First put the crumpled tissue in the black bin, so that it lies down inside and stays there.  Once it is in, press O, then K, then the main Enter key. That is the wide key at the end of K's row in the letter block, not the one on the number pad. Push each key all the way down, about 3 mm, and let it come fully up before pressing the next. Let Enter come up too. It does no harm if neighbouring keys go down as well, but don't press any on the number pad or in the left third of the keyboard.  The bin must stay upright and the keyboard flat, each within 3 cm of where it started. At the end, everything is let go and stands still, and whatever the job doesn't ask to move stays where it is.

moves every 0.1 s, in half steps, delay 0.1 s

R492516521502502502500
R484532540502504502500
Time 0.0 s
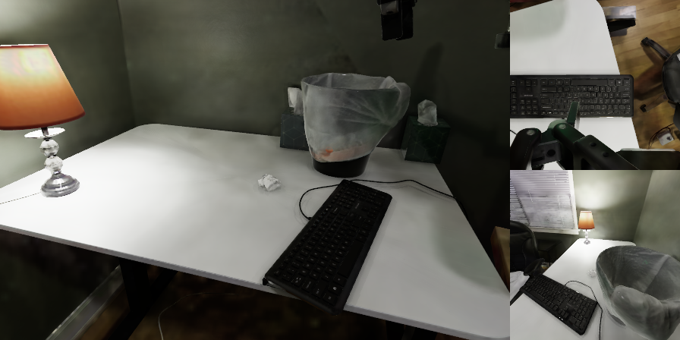C526 R545507358518597486446497416089e640431317

R471562575504510504500
R464584606507512505500
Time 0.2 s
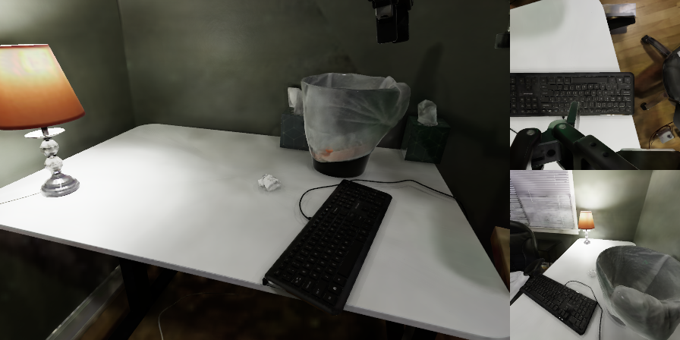C526 R543511363516598486444497417089e638431318

R458600625509514505500
R457606633509514505500
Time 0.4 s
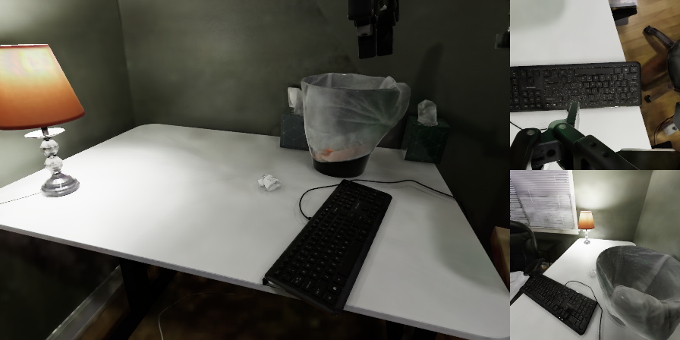C526 R540516369514598487441498419089e634430320

R455606633509512505500
R453604633509512505500
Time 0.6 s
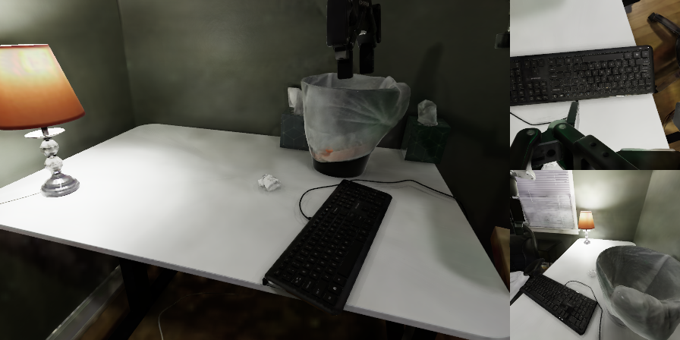C526 R537525379511599488438498422089e628430324

R451600633511512505500
R447596636511512505500
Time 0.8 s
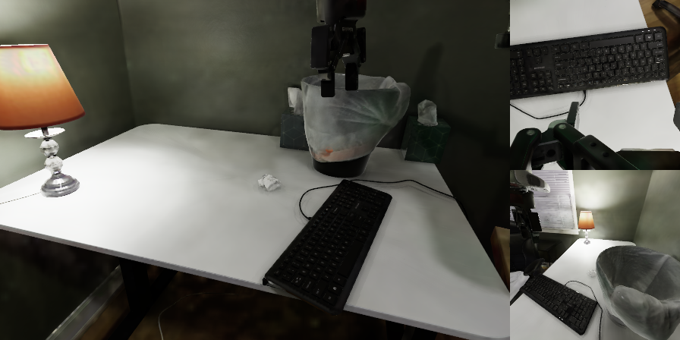C526 R533535390509599490434498425089e621430330

R445594638511512505500
R443596640511512505500
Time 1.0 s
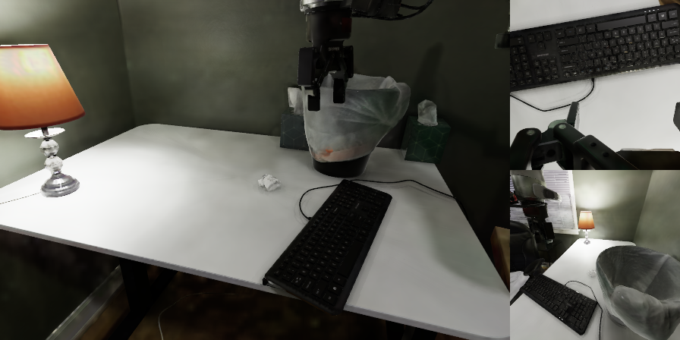C526 R531541396507599491432498427089e616431334

R442596642511512505500
R442598644511512505500
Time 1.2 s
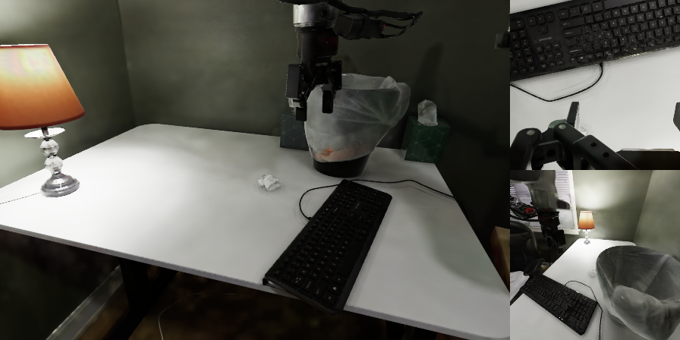C526 R527550408504600494428499430089e607434341

R440600643509512505500
R440602641509512505500
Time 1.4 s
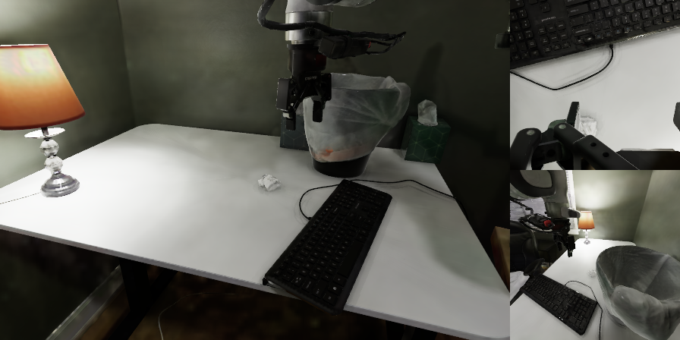C526 R524556415504600496426500432089e602437346

R439610635507510505500
R438616629507510507500
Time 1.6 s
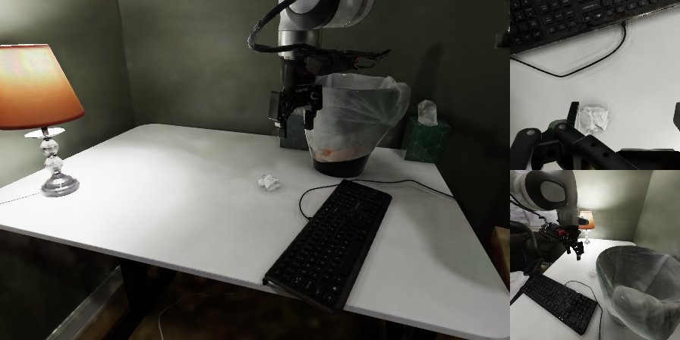C526 R521566426503600499424501435089e594443353

R443614614503506506500
R448610602
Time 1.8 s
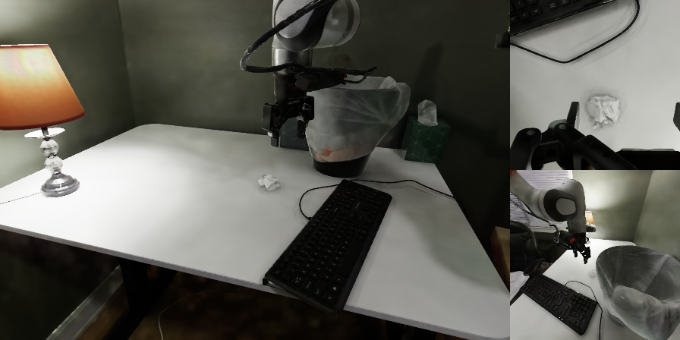C526 R518575434502600500423501437089e589450359

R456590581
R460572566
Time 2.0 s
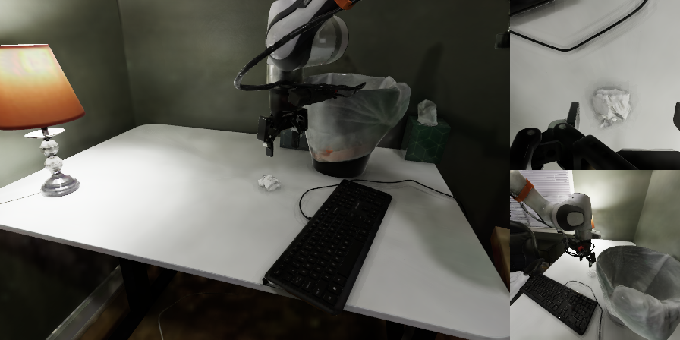C526 R516582439502600500422502437089e585455364

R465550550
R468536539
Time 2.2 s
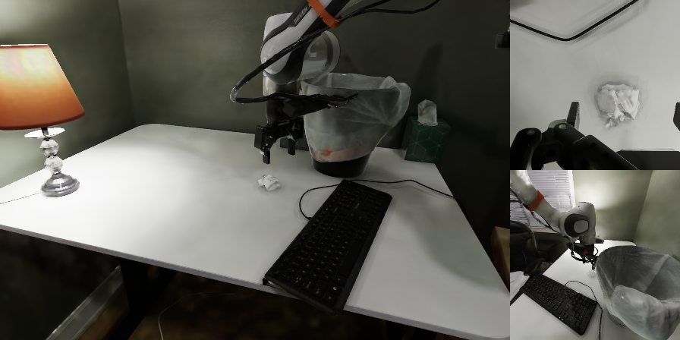C526 R515586441503600500422502437089e583458366

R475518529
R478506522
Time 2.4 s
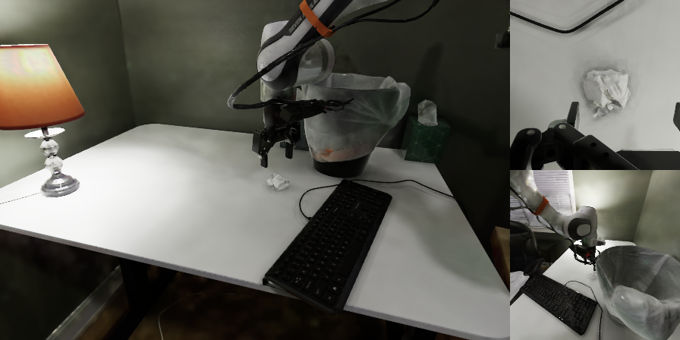C526 R514588443503600500422502437089e581461367

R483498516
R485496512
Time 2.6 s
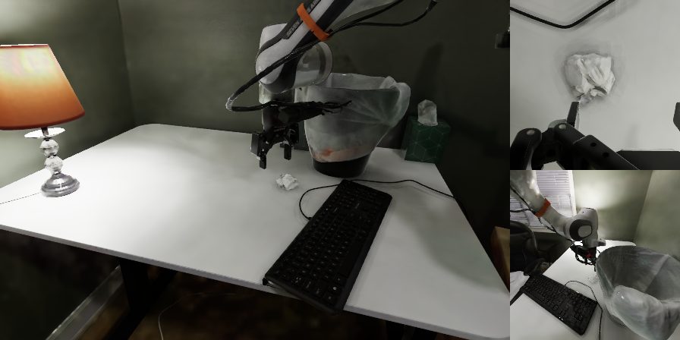C526 R514589444502600500422502437089e581462368

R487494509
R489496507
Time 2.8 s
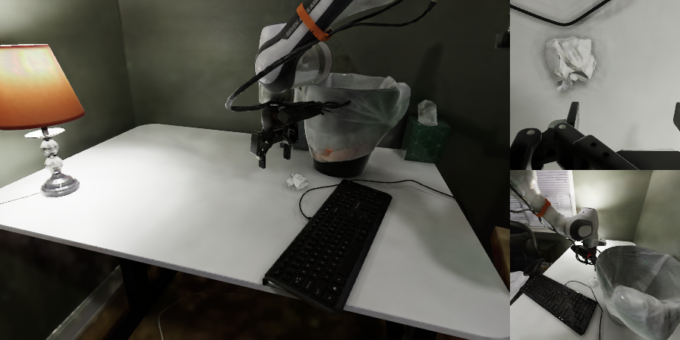C526 R513588444502600500422501437089e581462368

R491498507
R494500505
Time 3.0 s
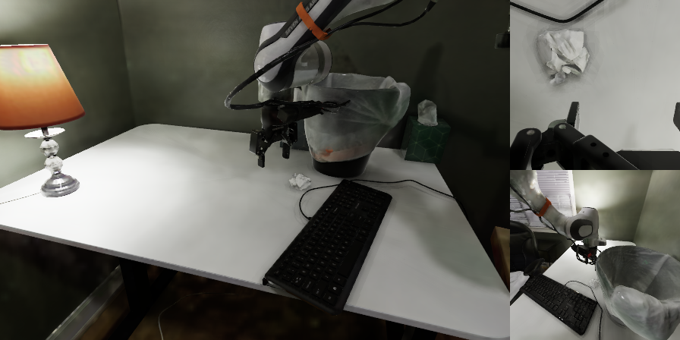C526 R512588445501600500423501437089e581462368

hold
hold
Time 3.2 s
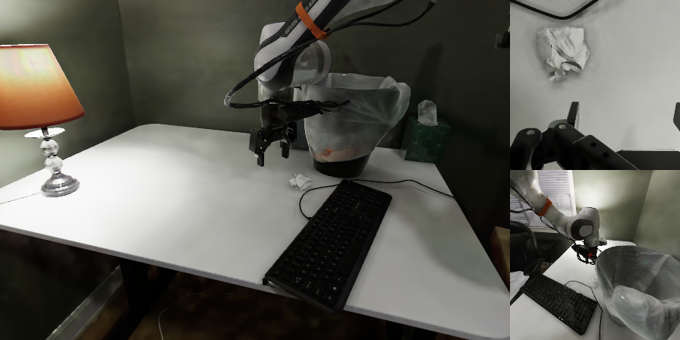C526 R512588445500600500423500437089e581463368

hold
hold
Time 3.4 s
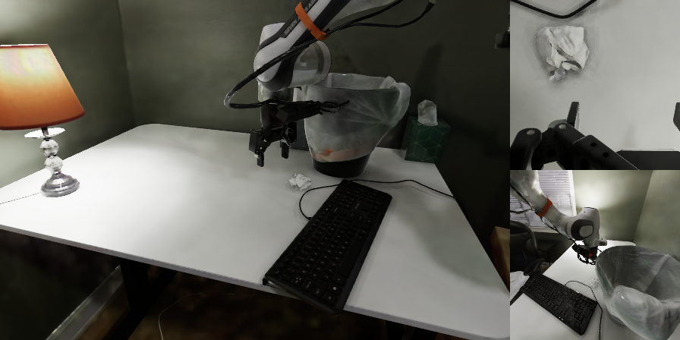C526 R512588445500600500423500437089e581463368

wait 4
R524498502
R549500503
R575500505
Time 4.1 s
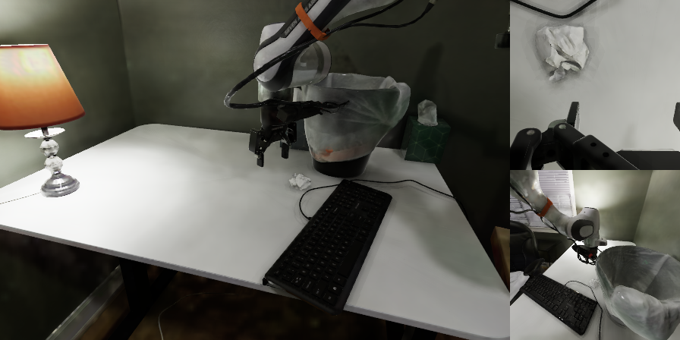C526 R513589446500600500423500437089e581463369

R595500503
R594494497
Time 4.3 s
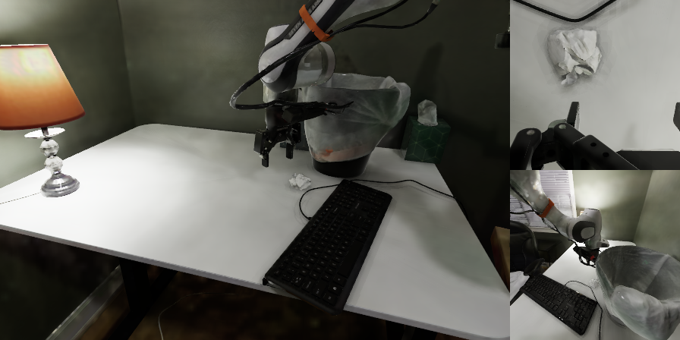C526 R520590448501600499423500437089e583462370

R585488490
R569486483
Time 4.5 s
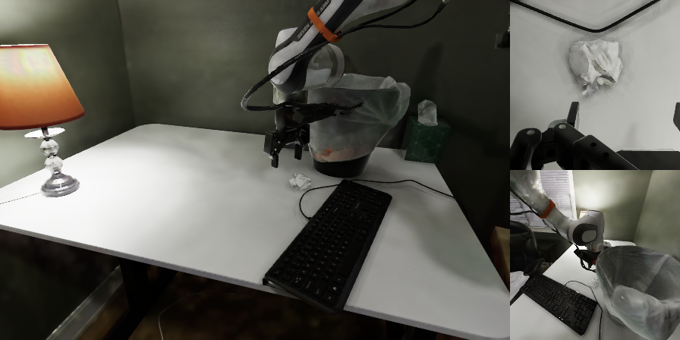C526 R525591449501600499422500437089e585460370

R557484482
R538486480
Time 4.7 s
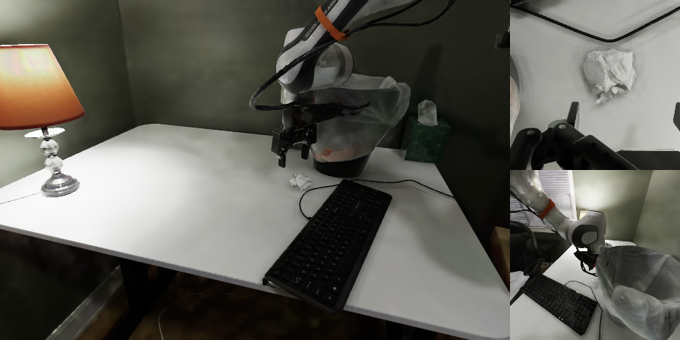C526 R528590449501600499423500437089e586459370

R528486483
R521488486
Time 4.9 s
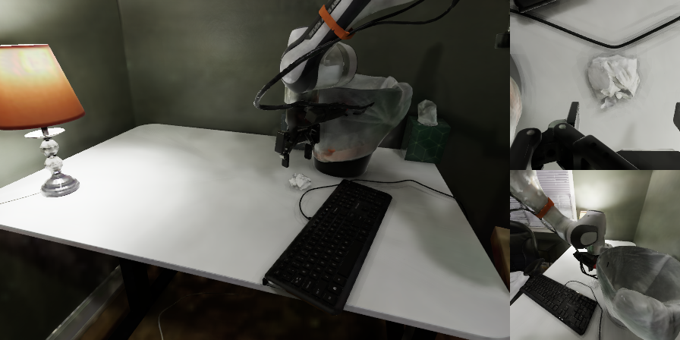C526 R530590448501600499423500437089e587458370

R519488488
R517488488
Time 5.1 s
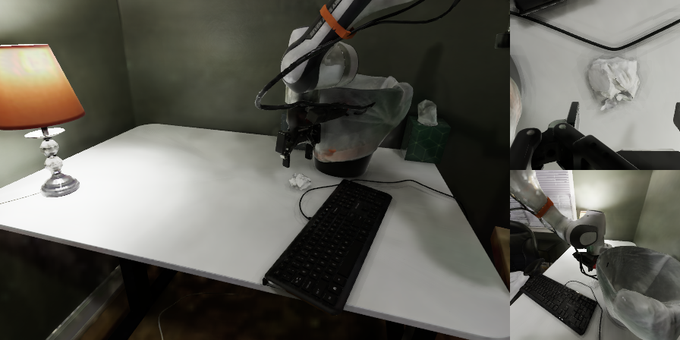C526 R530590448501600499423500436089e587458370

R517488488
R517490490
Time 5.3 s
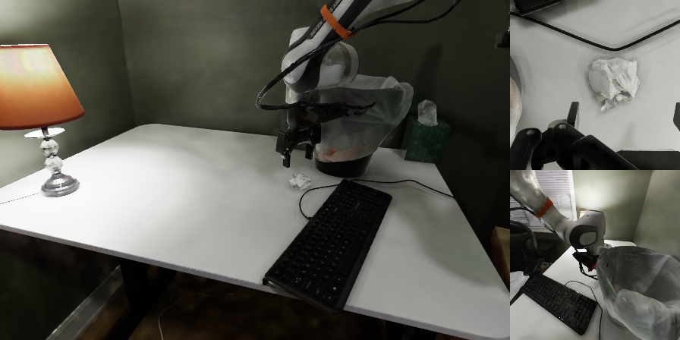C526 R530590448500600499423500437089e588457369

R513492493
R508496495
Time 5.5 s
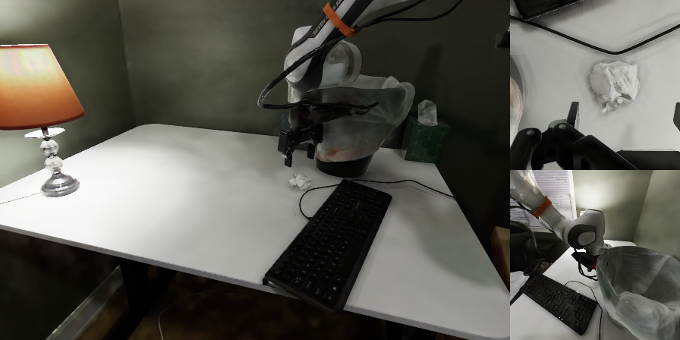C526 R532589447500600499423500437089e589456368

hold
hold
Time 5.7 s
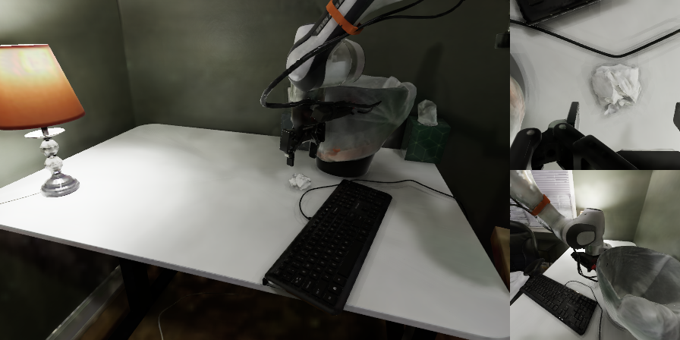C526 R532588447500600499423500437089e589455368

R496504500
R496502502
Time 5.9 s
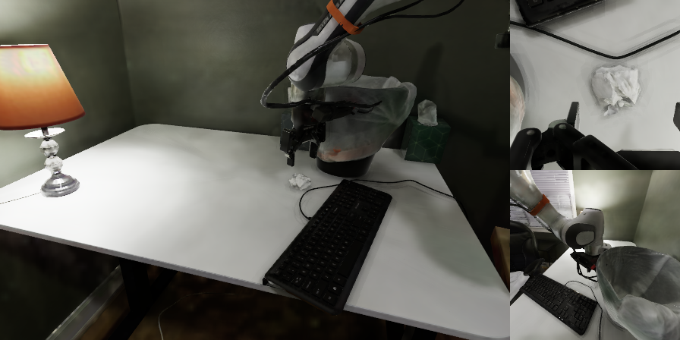C526 R532588446500600500423500437089e589455368

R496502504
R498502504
